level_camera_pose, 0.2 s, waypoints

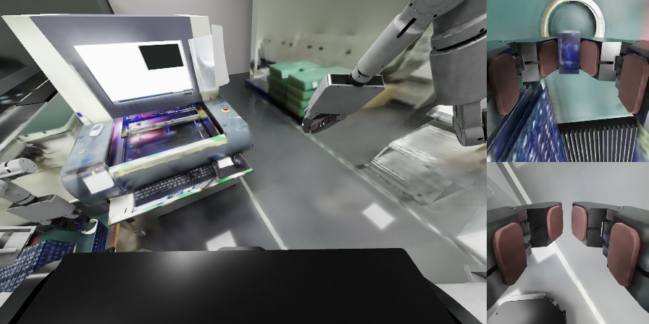R 313 366 537, 4 88 47, 99 1 -10, 23. L -936 857 253, 1 100 -9, 96 1 27, 24. Base. Camera 919, 1 74 67, 100 -1 0
R578592384504588547599501490023 L266714313501600491596501527024 B500500500

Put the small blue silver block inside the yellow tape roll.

L265718316502600491596501527024 B500500499
